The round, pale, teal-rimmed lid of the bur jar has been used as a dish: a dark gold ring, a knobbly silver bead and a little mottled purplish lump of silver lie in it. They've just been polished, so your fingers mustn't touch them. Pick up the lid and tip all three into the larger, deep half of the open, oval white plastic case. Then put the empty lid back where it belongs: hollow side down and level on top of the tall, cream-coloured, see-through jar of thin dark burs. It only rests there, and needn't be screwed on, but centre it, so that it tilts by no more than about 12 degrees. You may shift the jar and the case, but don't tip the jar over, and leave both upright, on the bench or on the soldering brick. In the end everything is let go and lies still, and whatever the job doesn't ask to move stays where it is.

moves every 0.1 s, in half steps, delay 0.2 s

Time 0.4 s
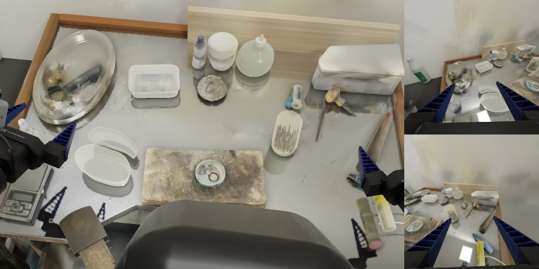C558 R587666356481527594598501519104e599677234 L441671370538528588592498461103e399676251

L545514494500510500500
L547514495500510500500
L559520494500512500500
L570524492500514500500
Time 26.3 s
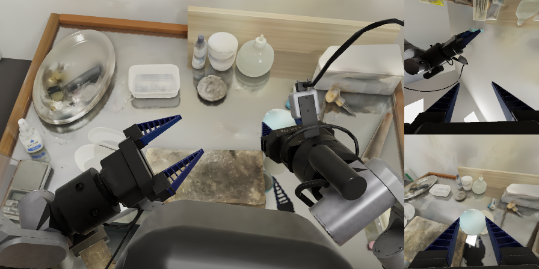C558 R545682379476548584596500527060e600669275 L503658353584474548455515588081e397637304

R523512520
R516514516
R511510509499500497490
R506512502
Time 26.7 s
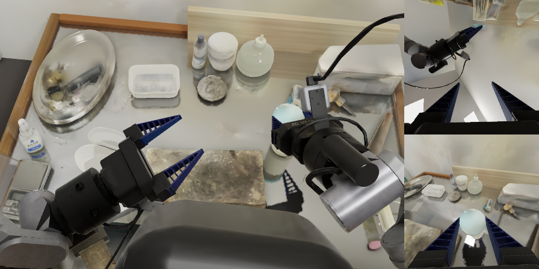C558 R550684384476548585596500527060e601669275 L503658353584474548455515588081e397637304

R503512499
R503514499
R503514499
R503514499
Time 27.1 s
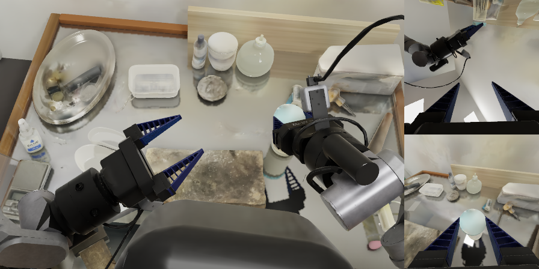C558 R550686384477548584596500527060e601669275 L503658353584474548455515588081e397637304

R503514499
R503512499
R504514498
R502512497
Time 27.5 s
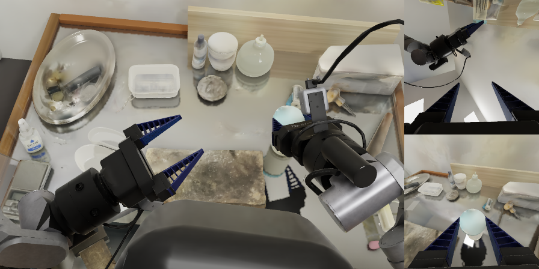C558 R550688384476548585596499527060e601670274 L503658353584474548455515588081e397637304

R503512495
R503512495
R503512495
R503512495
R503512495
R503512495
R503512495
R503512495
R503512495
R503512495
R503512495
R503512495
R503506495
R503500495
R503500495
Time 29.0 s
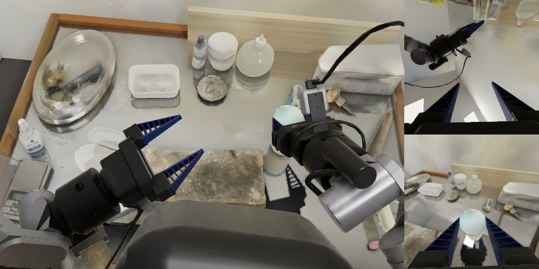C558 R550688384477548585596499527060e601670274 L503658353584474548455515588081e397637304

R503494499
R503498499
R502500501
R500502500
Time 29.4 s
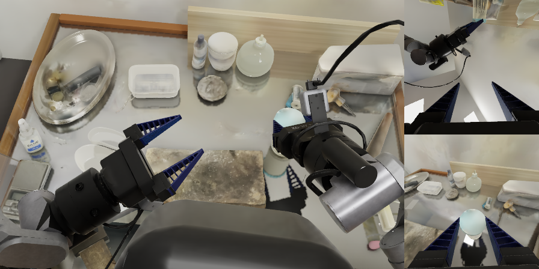C558 R551688384477549584596499527060e601669274 L503658353584474548455515588081e397637304

R502504501
R501504498
R501504498
R501504498
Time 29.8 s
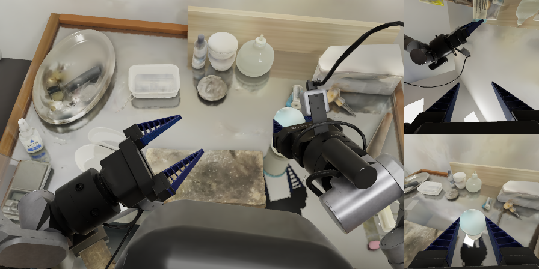C558 R551688384477548584596499527060e601670273 L503658353584474548455515588081e397637304

R501504498
R501504498
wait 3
R501502498499500502522
R501502498499500502522
R502496501502500501514
R499492504
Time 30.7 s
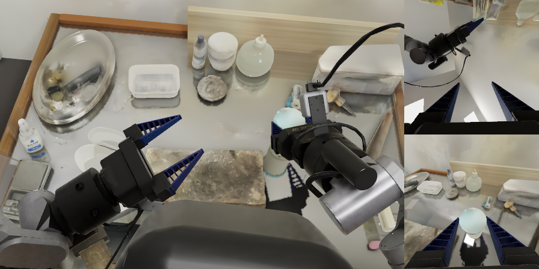C558 R551690383477549584596500527078e601670273 L503658353584474548455515588081e397637304

R501494503
R501494503
R501496503
R499492497
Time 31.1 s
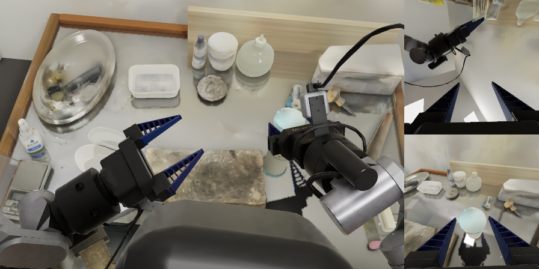C558 R551689383477549584596500527080e601670273 L503658353584474548455515588081e397637304

R502488494
R505476482
R507468471
R509456458
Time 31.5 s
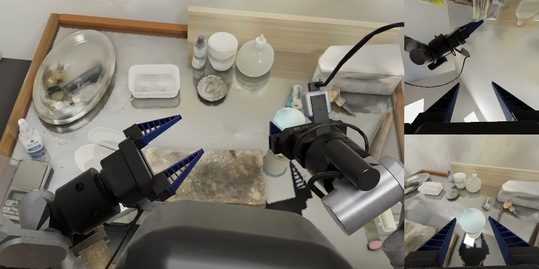C558 R552687382477548584596500527080e603669272 L503658353584474548455515588081e397637304

R512450446
R515448442
R513450444
R509464461
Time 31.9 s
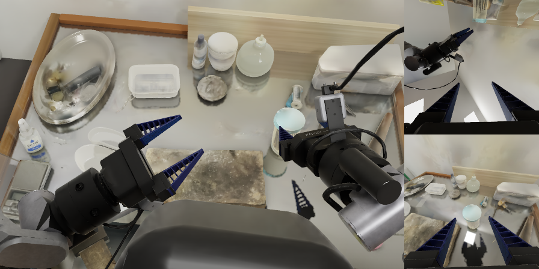C558 R554677372477548584596500527080e608665268 L503658353584474548455515588081e397637304

R507476476
R502490487
R501498496
hold
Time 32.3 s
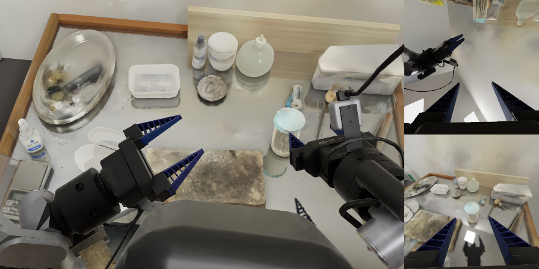C558 R556671366477548585596500527080e611662265 L503658353584474548455515588081e397637304

hold
hold
hold
hold
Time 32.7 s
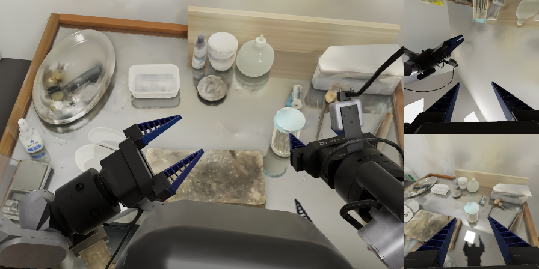C558 R556672366477548584596500527080e611662264 L503658353584474548455515588081e397637304

hold
hold
hold
hold
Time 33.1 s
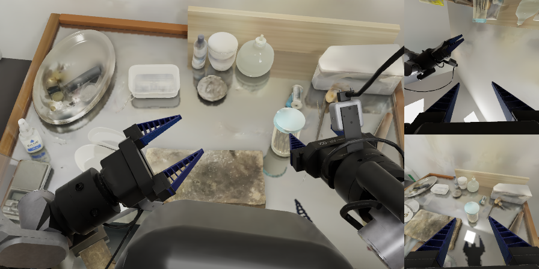C558 R556672366476548584596500527080e611662264 L503658353584474548455515588081e397637304

hold
hold
hold
hold
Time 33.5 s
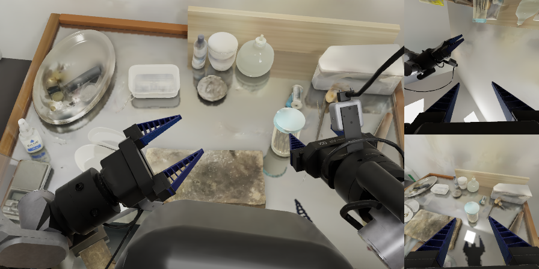C558 R556672366476548584596500527080e611662264 L503658353584474548455515588081e397637304

done
